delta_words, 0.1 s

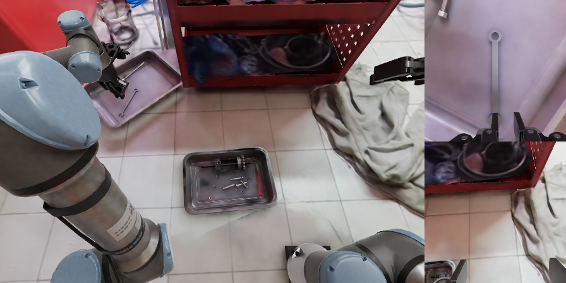R 369 333 299, 2 88 48, 100 -1 -2, 87. L -375 672 534, 0 100 0, 95 0 -30, 20. Camera 768, -1 90 44, 100 1 0

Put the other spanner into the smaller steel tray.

L left 11 down 26 away 6 cw 1 close 1
